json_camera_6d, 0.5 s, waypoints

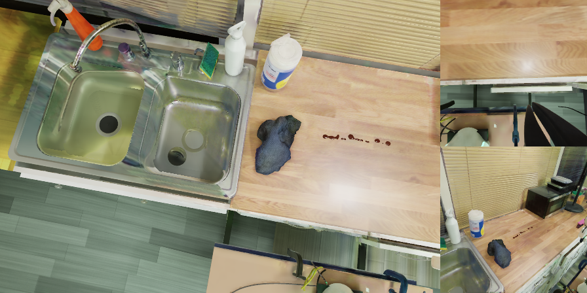R 722 381 875, 2 20 98, 98 18 -6, 5. Camera 986, 0 -20 -98
{"arm": {"position": [0.722, 0.381, 0.875], "rotation": [0.185, -0.963, 0.195, 0.983, 0.178, -0.056], "gripper": 0.005}}

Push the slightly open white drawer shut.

{"arm": {"position": [0.754, 0.436, 0.978], "rotation": [0.158, -0.968, 0.192, 0.987, 0.148, -0.068], "gripper": 0.000}}
